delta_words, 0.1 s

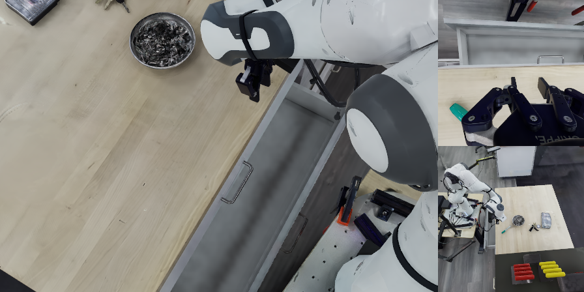R 85 1007 531, 9 97 -24, -51 -16 -85, 44. Camera 1057, 0 93 37, 100 0 0

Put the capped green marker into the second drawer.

R left 12 up 10 away 45 tipaway 3 ccw 14 tipleft 2 open 1
